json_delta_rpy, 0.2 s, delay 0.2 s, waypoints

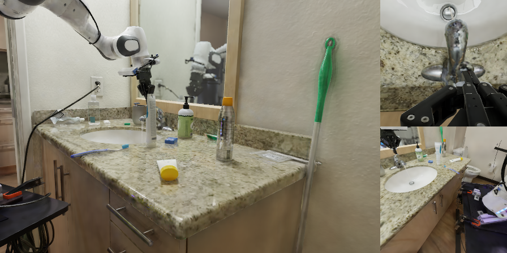R 749 -179 144, 20 -9 -97, 44 90 1, 0. Camera -280 -836 224, 91 38 -16, 39 -92 4

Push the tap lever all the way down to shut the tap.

{"arm": {"position": {"x": 0.9, "y": 7.4, "z": 17.8}, "rotation": {"roll": 0.0, "pitch": 0.9, "yaw": -0.3}, "grip": 0.47}}
